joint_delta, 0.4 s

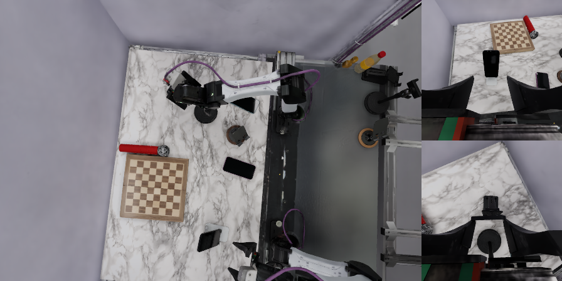R joints 6 105 80 -20 29 19, 479 -327 148, 67 -41 -62, -46 -88 8, 71. L joints -3 28 41 -34 3 2, 227 288 241, 92 -10 -38, -11 -99 -1, 87. Camera 333 -54 1054, 1 -8 -100, -100 -8 0

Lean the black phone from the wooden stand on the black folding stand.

R490500488561515491459 L500500500500500500499
